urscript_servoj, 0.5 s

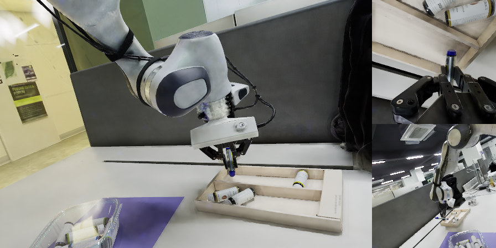R joints -5 48 -1 -98 29 162 -54, 731 -84 53, 32 8 -94, -35 94 -4, 17. Camera 162 -339 332, 82 52 -23, 48 -85 -22
servoj([-0.0900, 0.8408, -0.0146, -1.7039, 0.4994, 2.8317, -0.9339])
rq_move(202)

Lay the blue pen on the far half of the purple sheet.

servoj([0.1417, 0.5079, -0.1471, -2.0628, 0.2544, 2.6285, -0.8292])
rq_move(255)
